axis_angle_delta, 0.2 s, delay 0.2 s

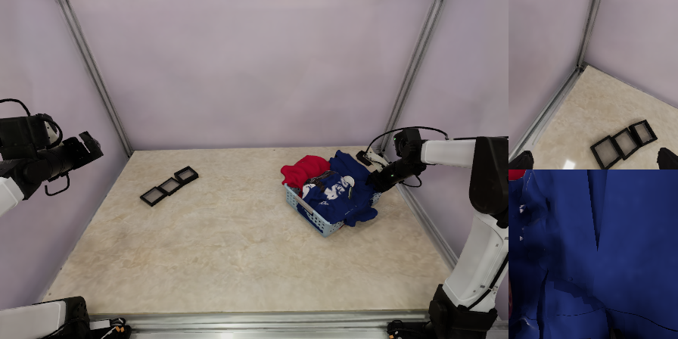R 430 -381 73, 41 30 -86, 59 -81 -1, 11. L 360 469 285, 88 21 -43, 35 -89 29, 91. Camera -166 -3 662, 76 1 -65, 0 -100 -2

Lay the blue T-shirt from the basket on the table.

right position: 1.1 1.4 5.8; rotation: -0.31 0.95 -0.04 1.8; gripper: 0.0
left position: 0.0 0.0 0.0
